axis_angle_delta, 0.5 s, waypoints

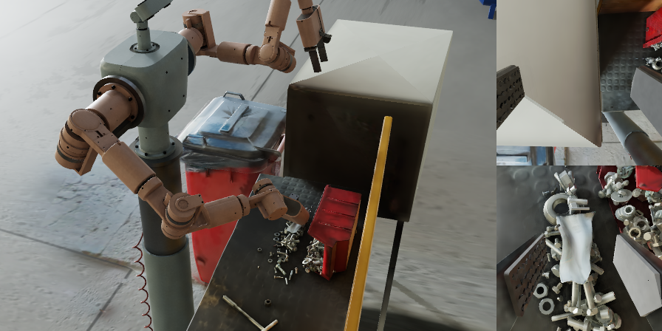R 506 -32 72, 15 60 -78, 97 -24 0, 53. L 459 387 430, 31 -1 -95, 0 -100 1, 82. Camera 864 -1478 1296, -28 78 -56, 94 34 0

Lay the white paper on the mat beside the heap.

right position: 0.3 2.5 -3.0; rotation: -0.48 0.58 -0.66 0.5; gripper: 3.1
left position: 0.0 0.0 0.0
